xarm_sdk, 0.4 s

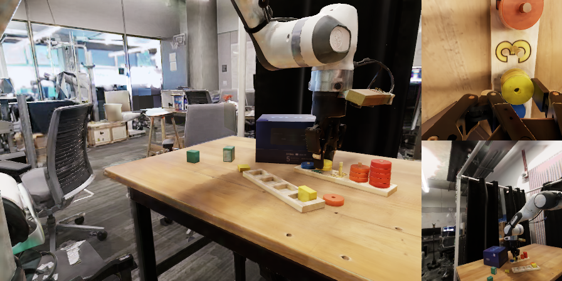R 658 -14 33, -3 0 -100, -100 5 3, 36. Camera 59 -307 224, 63 75 -21, 76 -65 -3
arm.set_servo_cartesian([657.6, -14.1, 33.4, 178.5, -0.1, -93.1])
arm.set_gripper_position(368)

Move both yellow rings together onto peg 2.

arm.set_servo_cartesian([662.3, -13.1, 32.5, 179.9, 0.3, -93.1])
arm.set_gripper_position(2)
